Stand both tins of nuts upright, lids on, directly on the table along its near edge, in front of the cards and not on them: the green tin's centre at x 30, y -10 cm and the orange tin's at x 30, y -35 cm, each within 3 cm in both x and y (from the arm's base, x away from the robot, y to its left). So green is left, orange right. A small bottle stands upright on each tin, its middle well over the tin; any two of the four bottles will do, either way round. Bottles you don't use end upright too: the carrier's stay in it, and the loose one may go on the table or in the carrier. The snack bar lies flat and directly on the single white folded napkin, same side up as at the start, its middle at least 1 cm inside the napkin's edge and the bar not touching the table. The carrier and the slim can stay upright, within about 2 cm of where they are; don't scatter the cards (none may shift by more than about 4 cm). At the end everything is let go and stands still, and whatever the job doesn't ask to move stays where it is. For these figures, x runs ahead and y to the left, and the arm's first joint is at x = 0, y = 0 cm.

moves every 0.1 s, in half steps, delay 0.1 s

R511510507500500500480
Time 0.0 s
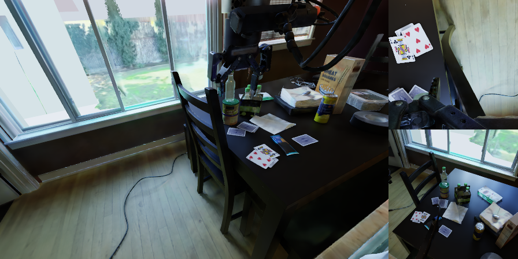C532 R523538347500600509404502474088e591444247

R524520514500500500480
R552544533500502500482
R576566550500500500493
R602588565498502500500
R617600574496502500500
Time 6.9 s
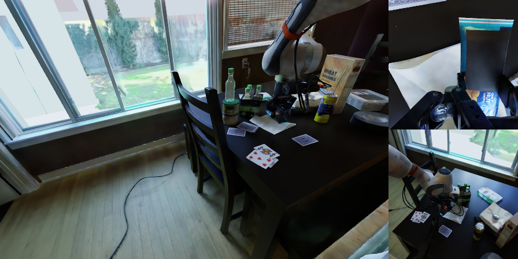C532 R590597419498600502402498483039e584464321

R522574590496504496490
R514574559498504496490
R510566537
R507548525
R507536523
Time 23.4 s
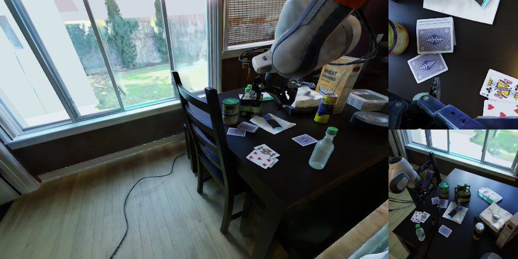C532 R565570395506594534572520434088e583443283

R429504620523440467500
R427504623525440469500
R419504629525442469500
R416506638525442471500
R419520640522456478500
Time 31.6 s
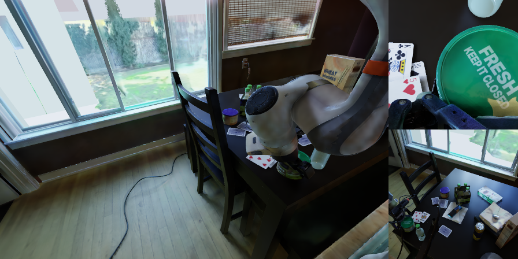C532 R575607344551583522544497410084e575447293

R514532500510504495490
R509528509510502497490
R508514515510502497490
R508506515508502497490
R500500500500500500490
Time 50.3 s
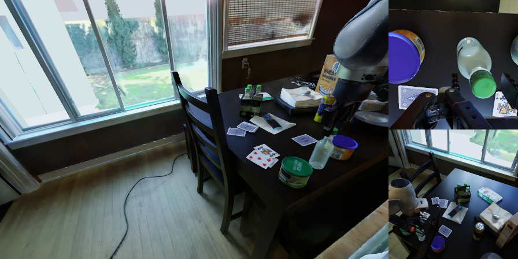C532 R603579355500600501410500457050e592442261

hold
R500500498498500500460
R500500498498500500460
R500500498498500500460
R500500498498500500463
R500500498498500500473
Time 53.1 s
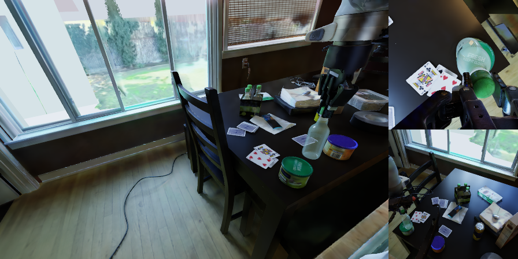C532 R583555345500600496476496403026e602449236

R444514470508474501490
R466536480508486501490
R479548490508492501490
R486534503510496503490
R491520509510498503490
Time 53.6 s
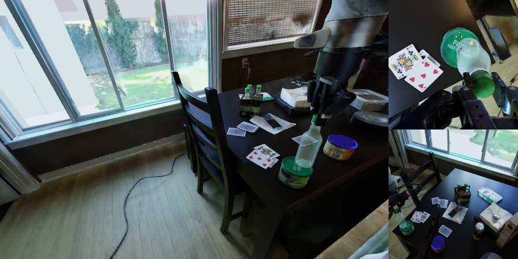C532 R575558339501600496491496401026e606451233

R494506515510498503490
R496500517510498503490
R496500517510498501490
R496500517510498501490
R497500512508498501490
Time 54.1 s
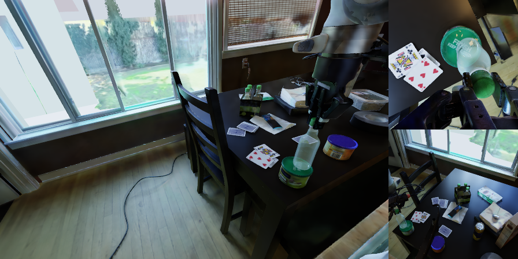C532 R575560339500600497491497400026e606451233

R501500506
hold
hold
R504498500
R504498500
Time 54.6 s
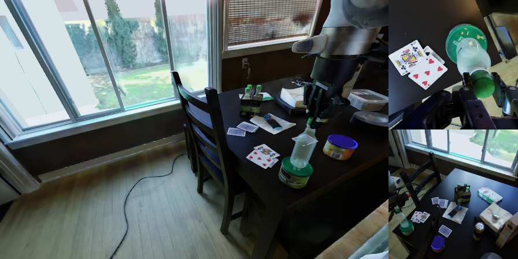C532 R574560341500600500492500400026e605451233

hold
hold
hold
hold
hold
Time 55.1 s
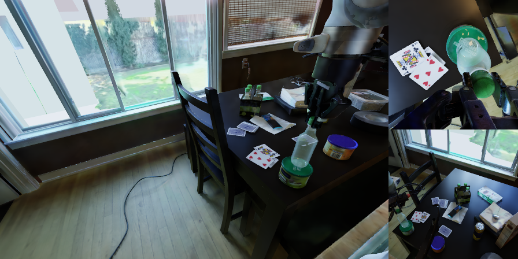C532 R575560341500600500492500400026e605451232

R500506500
R500514500
R500520500
R500524500
R500520502
R500514504
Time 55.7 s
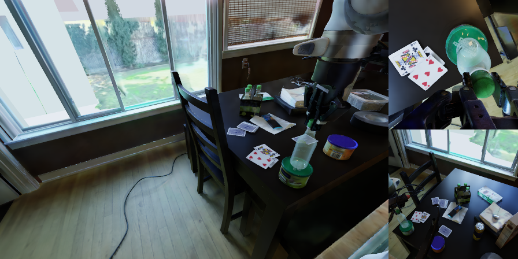C532 R574562340499600501493501400026e605451232

R503510506
R503508506
R503506506
R503506506
R502506504
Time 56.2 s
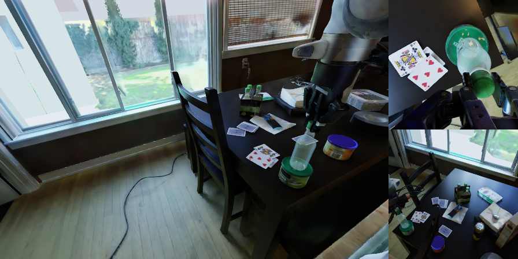C532 R574563340499600501493501400026e605451233

R502506504
R500504502
R500504500
R500504498
R498504498
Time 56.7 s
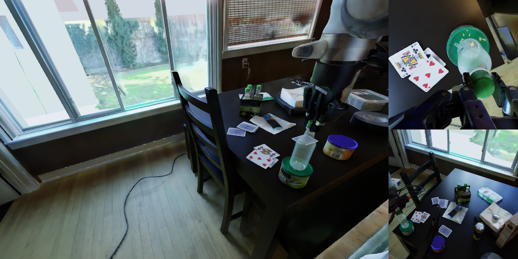C532 R575563341500600501492500400026e604450234

R498504498
R498504498
R498502498498500500524
R498502498498500500524
R498500498498500500524
R498496498500500500516
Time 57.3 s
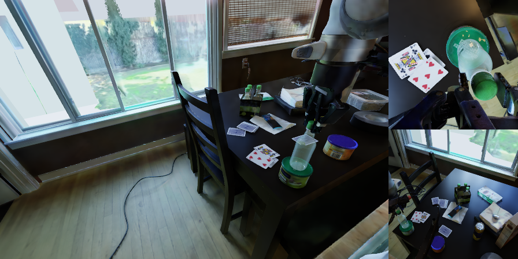C532 R575563341500600500492500400039e604450234

R496478500500500500507
R496462500
R494432505
R494406505
R487410530
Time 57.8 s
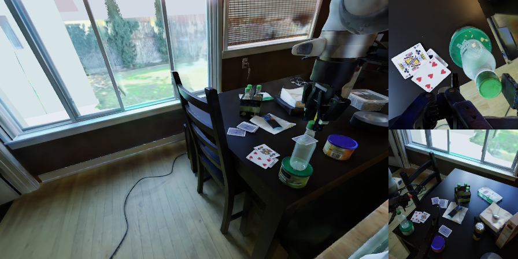C532 R576560343500600500491500400050e604450236

R480426553
R472460592
R469488622492498503500
R468508652492498503500
R469518674492498503500
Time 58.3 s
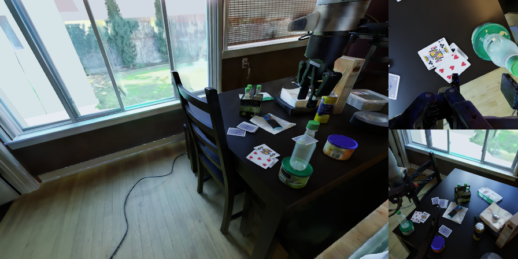C532 R575550357500600503491503400050e602447244

R474522684492500501500
R476522688492500501500
R482518689494500503500
R484516691496502504500
R491512692502514516500
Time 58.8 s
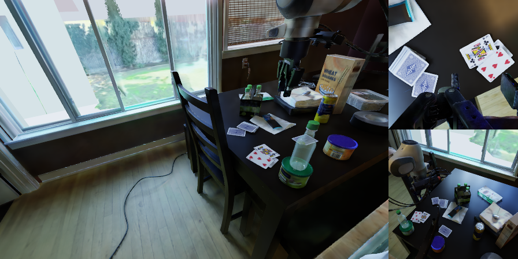C532 R575555389500600501490501400050e589443277

R493510692507526525500
R503510691510536533500
R510508688512542539500
R516506687512544541500
R516504687515544543500
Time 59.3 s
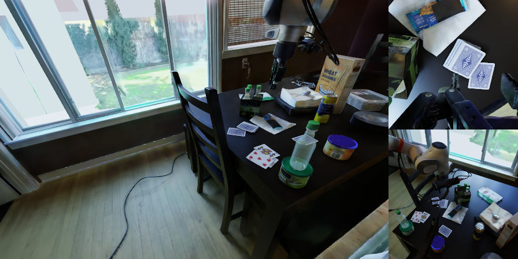C532 R579559422486599508469504405050e579452304

R516502687515544543500
R514502688515544545500
R511502676512534539500
R508502666510526533500
R488504630505516526500
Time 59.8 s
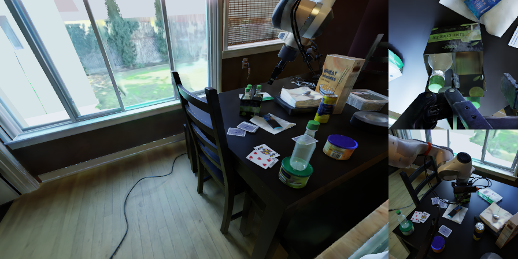C532 R591564452471592525443504418050e582467325

R469504600502508520500
R455492563500504516500
R450478540498502514500
R452466521498500514500
R455460513498500514500
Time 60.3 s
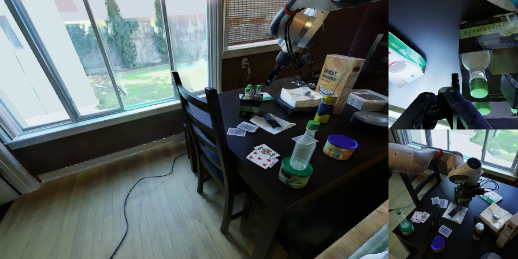C532 R593571466469591528439504421050e585480335

R460460506498500514500
R460462504498500514500
R466470504499500512500
R476480501499500508500
R488490497
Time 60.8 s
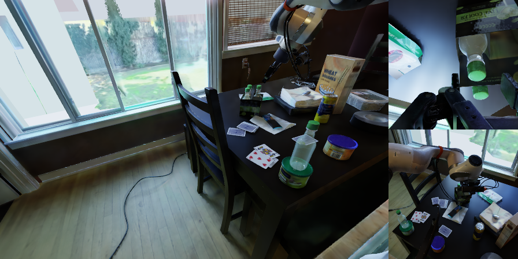C532 R589566468465589528439501421050e585481336

R495496494
R499498494
R500500496
R500500496
R500500496
R500500496
R500500496
R500500496
R500500496
R500500496
R500500496
hold
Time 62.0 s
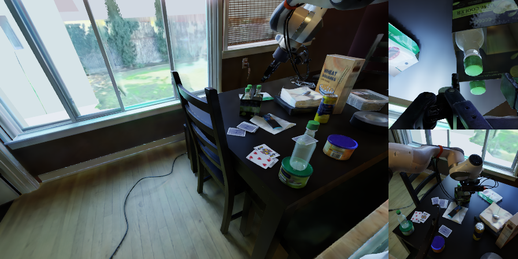C532 R588566468464589527439500421050e586481336

hold
hold
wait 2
R498512504
R493522507
R487542513
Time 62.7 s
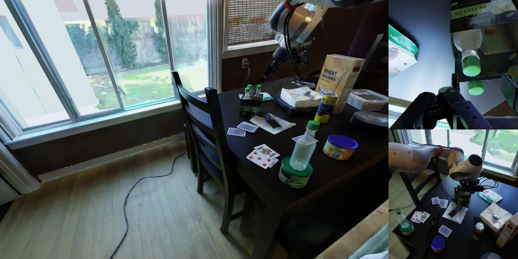C532 R588566467463589527439499421050e586481335

R482558522
R483564530
R488564534
R492554537
R494544539506502497500
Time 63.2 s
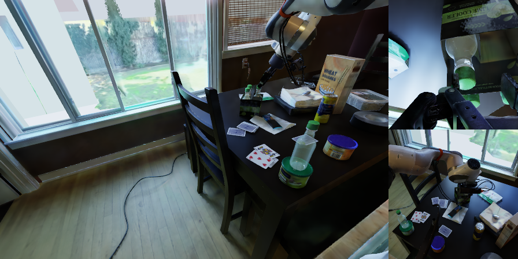C532 R584574467463589525440497420050e585483337

R494534535
R495532531
R499526530
R501516528
R503510528
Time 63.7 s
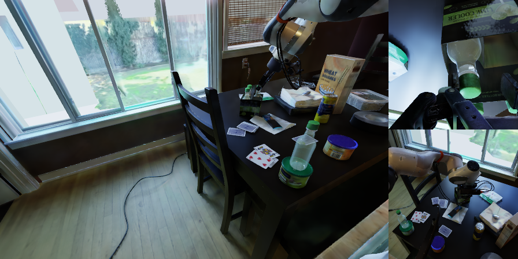C532 R583577468463589525440498420050e585486338

R503510528
R503510524
R502508518
R503504512
R503498506
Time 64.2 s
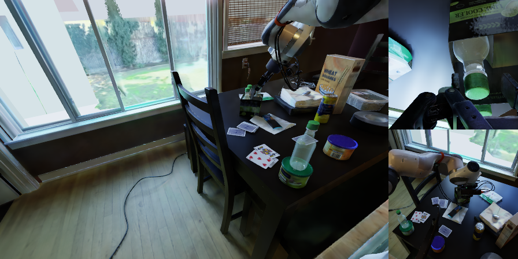C532 R583579471464589527439500421050e585488340

R504496502
R504496498
R504498496
R502498496
R499498494
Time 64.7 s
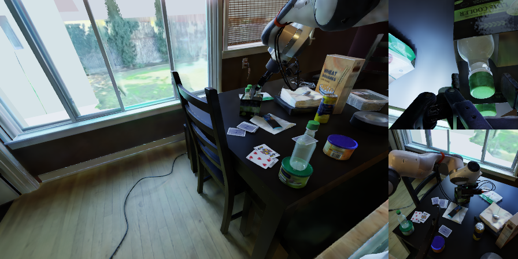C532 R583579472464589528439500421050e585489340

R499500494
R499500494
R499500494
R499500494
R499500494
R499500494
R499500494
R499498494
R498498496
R498498496
R498498496
R498498496500500500460
R498496496500500500460
R498496496500500500460
R498496498500500500463
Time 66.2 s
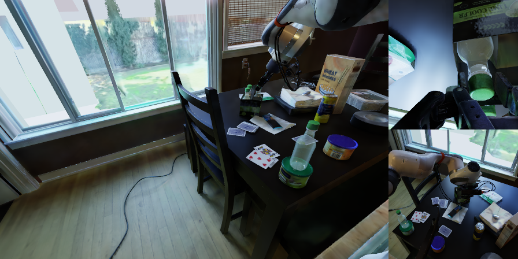C532 R583579471464589528439500421032e585489340

R498498498500500500474
R498498500500498500475
R498498500500498500475
R498498500500498500475
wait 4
R498484500
R498468500
R498438500
R500412500
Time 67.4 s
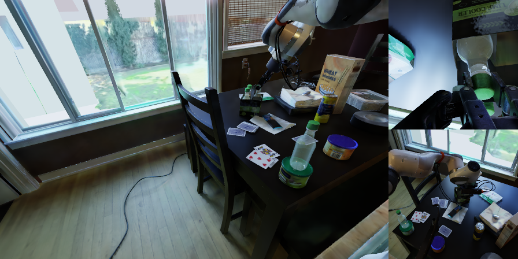C532 R583577471464589527439500421026e585488339

R502394502
R504386504
R506388503
R507392505
R509392507
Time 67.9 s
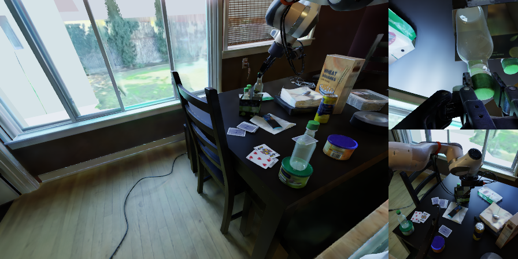C532 R582558470463589527441500419025e585481336

R509390509
R512394499500508500490
R515400488500510498490
R521432455500516498490
R526462425500522498490
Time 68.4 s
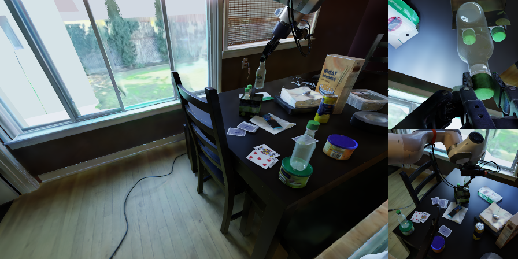C532 R582539469463589528439499420025e586474331

R533494382498538498490
R540512353500552498490
R544522330502562498490
R548530308500568498490
R554548291496570500490
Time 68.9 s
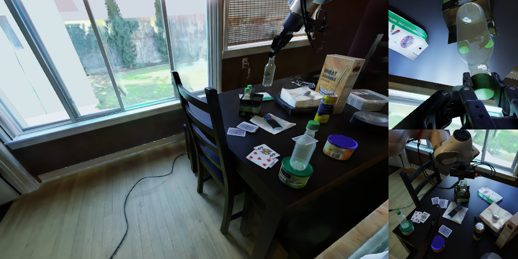C532 R589533453472588538422501438025e584457313

R559564282494572503490
R566562290496572502490
R568538310502570502490
R570512329508570501490
R576498343510570503490
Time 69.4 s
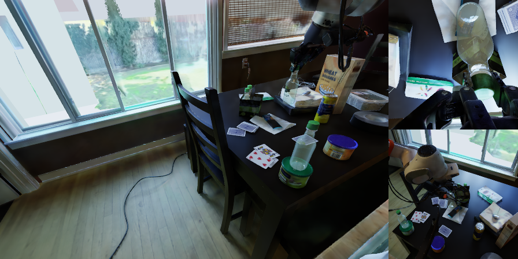C532 R600544418491591540403500477025e589444284

R585494352512570501490
R591494357512570501490
R596494365514566500490
R601494370514564500490
R598498385514550498490
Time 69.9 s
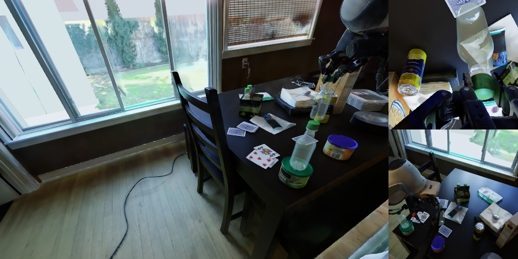C532 R616548388508591540402501519025e591442259

R594502399512538499490
R575524430512522499490
R557544454512514499490
R538550482510508499490
R528548501510504497490
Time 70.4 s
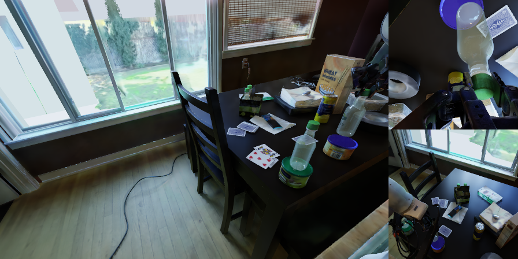C532 R629555369516591539407500537025e587444248

R524526518508504497490
R525508523508504497490
R527494527508504497490
R527486527508504497490
R527484527508504497490
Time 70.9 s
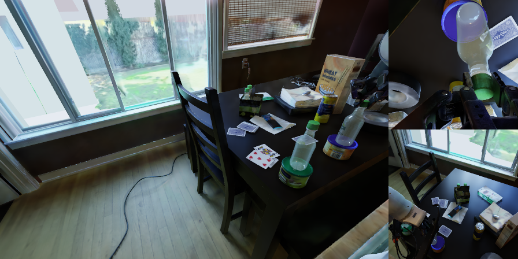C532 R629562367515591539407500537025e588443251

R527484525508504497490
R525486523508504497490
R518492516
R511498511
R504500504
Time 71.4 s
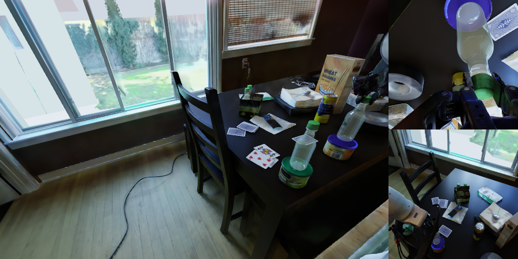C532 R632560370517589543408500538025e588443253

R500500502
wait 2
R496498498
R496498498
R496498498
R496498498
R496498498
R496498498
R498498498
R496498498
R496498498
R498498498
R496500498
R496500498
R496502496
R498502496
hold
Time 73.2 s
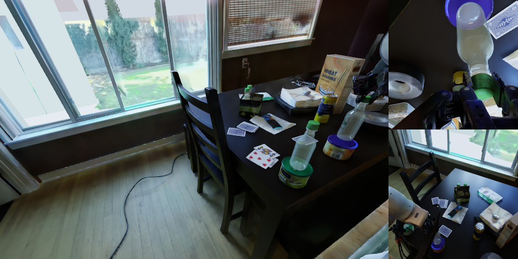C532 R632560370518589543408500538025e588442254

R500508498
R500514500
R500520500
R502524502
R506522503
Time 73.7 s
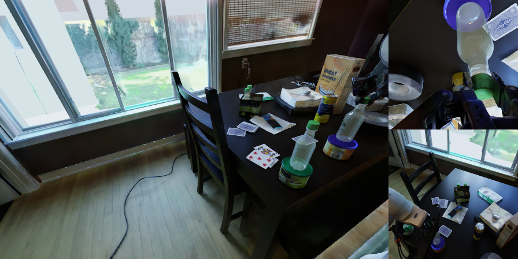C532 R631561370517589543408499538025e588442254

R509518505
R511514505
R511512505
R511510505
R511510505
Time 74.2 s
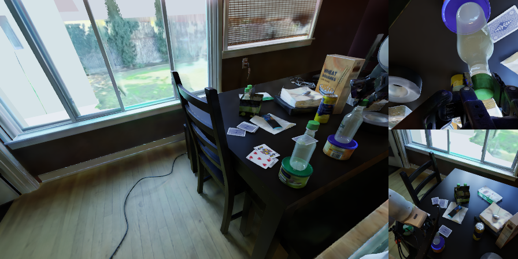C532 R631562369517589543408499538025e588442255

R511508505
R509506505
R506504503
R506504501
R504504500
